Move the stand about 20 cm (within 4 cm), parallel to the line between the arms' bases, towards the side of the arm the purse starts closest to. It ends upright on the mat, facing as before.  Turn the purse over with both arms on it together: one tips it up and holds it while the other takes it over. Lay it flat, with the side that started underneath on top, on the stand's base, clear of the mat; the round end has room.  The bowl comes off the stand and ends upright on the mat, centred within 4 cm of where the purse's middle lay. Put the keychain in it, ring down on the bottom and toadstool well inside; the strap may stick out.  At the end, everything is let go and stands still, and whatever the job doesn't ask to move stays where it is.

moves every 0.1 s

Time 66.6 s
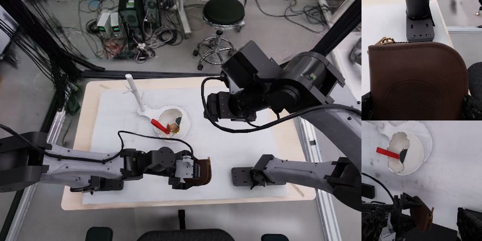C566 R526617309465592518594533511079 L514664276583555494490504401078

R493507472494505500500 L510451503498497473500
R491510462493503500500 L507451503498496472500
R497508474495504500500 L508454503499497476500
R500508474495505499494 L508452503499497474500
R500509471494505499494 L508451503499496473500
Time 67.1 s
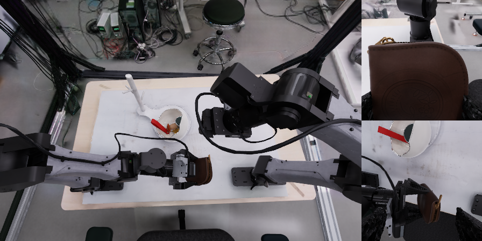C566 R521619298463593510593536508076 L515659276592540495493503400078

R499511464493503498500 L505455503499495473500
R502508474495505498500 L505460504499496477500
R504507480496506498500 L505463503499496479500
R507507482497506498500 L504464502499496480500
R507508482497504498500 L503467502499496481500
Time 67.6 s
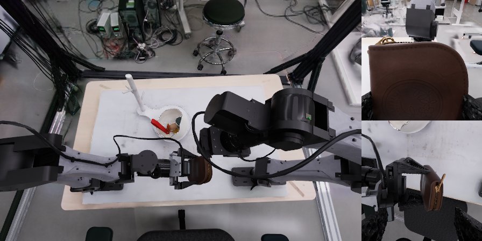C566 R520621284464593501593536506074 L515653276598522497497502400078

R507507486498504498500 L502469502499497483500
R507506490499504498500 L501469503499497484500
R506506492499504498500 L501470502500497485500
R506506494500503498500 L501473502500497486500
R506505495500503498500 L501475501500497487500
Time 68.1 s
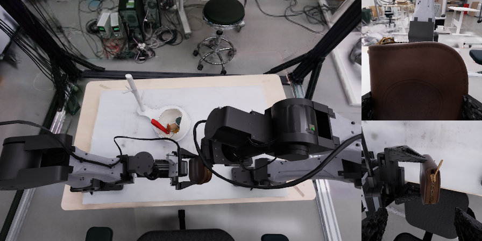C566 R520623278465594498593535504074 L516650276599513499499502400078

R506505495500502498500 L500476502499498488500
R505505495501502498500 L499475502499498488500
R505505497501502498500 L500477502499498489500
R505504500502502498500 L500479502499498491500
R505504503502503498500 L500481502499498492500
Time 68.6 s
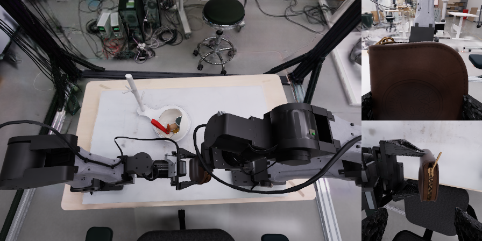C566 R520623276465594496594535503074 L516649276600509499499502400078

R505504503502502498500 L500481502500498492500
R505504503502502498500 L499483501500498493500
R505504503502502498500 L499486501500499494500
R505503502 L499491500500499497500
R504502502 L500494500
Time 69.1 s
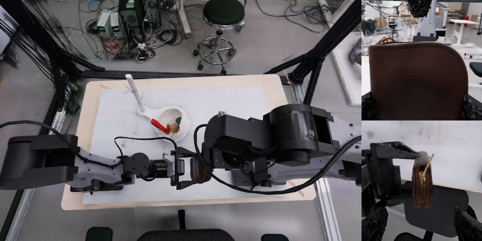C566 R521624276466594498594534502074 L516645277600504501501501400078

R503501501 L500496500
R502501501 L500497500
L500497500
hold
hold
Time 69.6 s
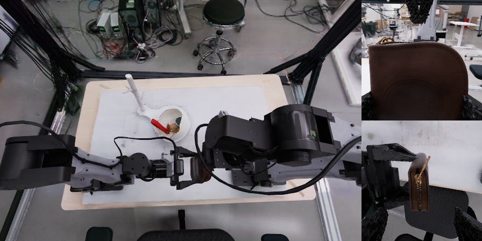C566 R521624277466594499594534502074 L516643277600502501501502400078

L500503500
L501503500
L500503500
L500503500
L500503500
L500503500
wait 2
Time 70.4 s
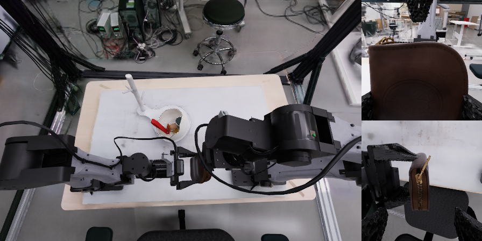C566 R521624277466594499594534502074 L516644277600503501501502400078

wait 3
R495514499
R490528499
R488527500
R482519500501499506500
R478512500501500509500
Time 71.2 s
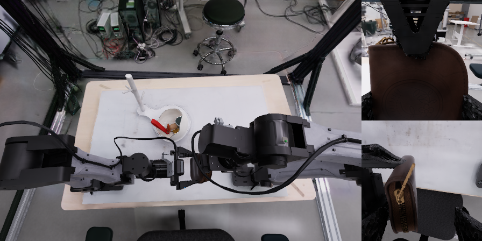C566 R522635277473596498596527502074 L516644277600503501501502400078

R478516500501500508500
R478516501501500507500
R481508501501500507460
R483501501501500507460
R487497500501500506460
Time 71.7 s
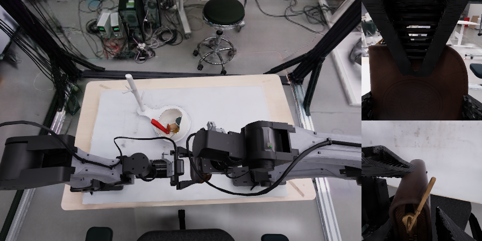C566 R516639277467594498594533503029 L516644277600503502502502400078

R496500500500501502476
R500501500500501500487
R500501500500501500493
R500501500500501500493
R500501500500501500493
L500499500500500499517
